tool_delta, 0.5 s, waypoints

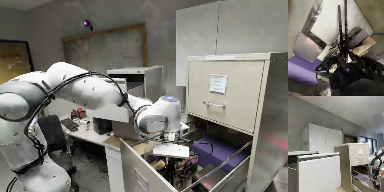R 104 490 590, 4 99 16, -97 0 24, 41. Camera 768, -1 25 97, 100 4 0

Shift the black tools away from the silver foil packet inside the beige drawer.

R497495502500500499459
